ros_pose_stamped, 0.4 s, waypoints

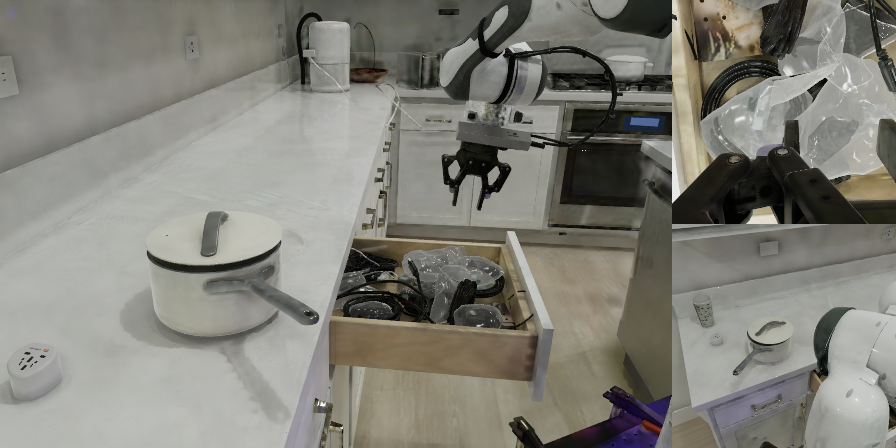R 601 -90 64, 4 11 -99, 55 82 12, 45. Camera -272 630 449, 84 -40 -37, -43 -90 0
pose: {position: {x: 0.6011, y: -0.0901, z: 0.0636}, orientation: {x: 0.290, y: 0.955, z: 0.060, w: 0.005}}
gripper: {position: 0.0453}

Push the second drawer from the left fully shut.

pose: {position: {x: 0.5942, y: -0.2471, z: 0.0129}, orientation: {x: 0.285, y: 0.949, z: 0.129, w: 0.039}}
